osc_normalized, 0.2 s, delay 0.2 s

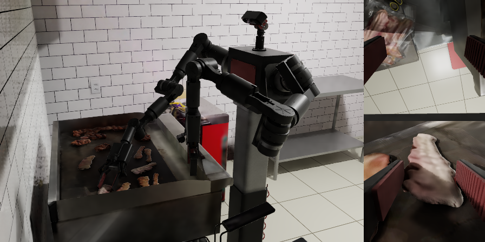R 715 149 17, 51 72 -47, 80 -59 -5, 58. L 436 404 177, 1 1 -100, -27 -96 -1, 83. Camera 845 1408 756, -32 -88 -34, -94 35 0

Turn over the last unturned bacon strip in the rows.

[0.006, -0.004, 0.077, 0.300, 0.390, -0.228, -0.29, 0.000, 0.000, 0.000, 0.000, 0.000, 0.000, -0.98]
